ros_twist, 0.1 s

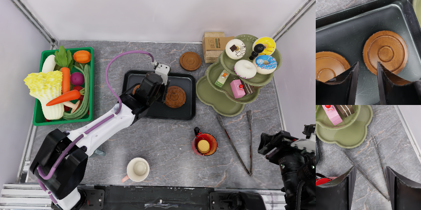R 221 -359 234, 82 -29 -49, -33 -94 0, 51. L 441 -14 77, 67 -40 -62, -41 -90 14, 29. Camera 150 2 766, 31 0 -95, 2 -100 0

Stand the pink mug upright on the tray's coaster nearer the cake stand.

right_twist: {linear: {x: 0.000, y: 0.000, z: 0.000}, angular: {x: 0.00, y: 0.00, z: 0.00}}
right_gripper: {position: 0.050}
left_twist: {linear: {x: -0.056, y: 0.025, z: 0.095}, angular: {x: 0.02, y: 0.02, z: -0.11}}
left_gripper: {position: 0.069}
